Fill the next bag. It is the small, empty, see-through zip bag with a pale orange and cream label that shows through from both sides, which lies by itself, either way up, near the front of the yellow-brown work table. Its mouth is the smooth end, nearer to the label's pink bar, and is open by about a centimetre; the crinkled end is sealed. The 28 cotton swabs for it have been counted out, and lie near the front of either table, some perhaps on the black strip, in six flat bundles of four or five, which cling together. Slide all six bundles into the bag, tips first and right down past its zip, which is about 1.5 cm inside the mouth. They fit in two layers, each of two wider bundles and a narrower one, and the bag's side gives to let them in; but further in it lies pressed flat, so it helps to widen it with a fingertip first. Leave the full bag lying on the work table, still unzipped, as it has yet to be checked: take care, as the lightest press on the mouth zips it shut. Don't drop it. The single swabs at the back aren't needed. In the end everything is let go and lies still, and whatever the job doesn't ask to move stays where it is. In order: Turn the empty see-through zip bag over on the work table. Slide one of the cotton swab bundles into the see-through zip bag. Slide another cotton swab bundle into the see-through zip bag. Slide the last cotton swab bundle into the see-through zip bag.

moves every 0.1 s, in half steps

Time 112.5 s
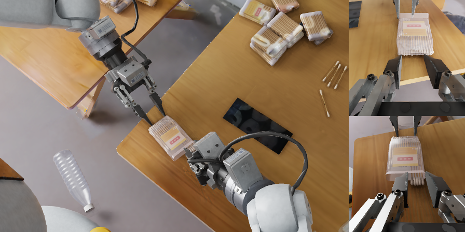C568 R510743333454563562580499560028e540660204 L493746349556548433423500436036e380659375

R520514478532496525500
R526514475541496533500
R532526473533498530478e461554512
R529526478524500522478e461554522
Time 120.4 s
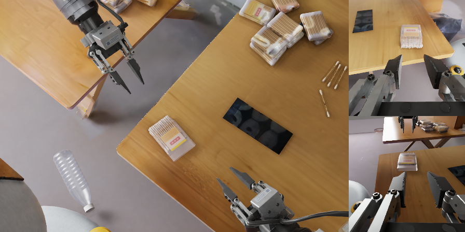C568 R526728314440529574578500563034e535657192 L482732362556549433423500436036e368651377

hold
hold
hold
hold
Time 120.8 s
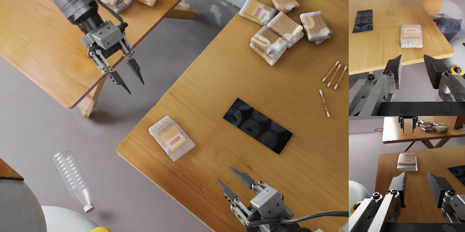C568 R526728314440529574578500563034e535657192 L482732362556549433423500436036e368651377

done
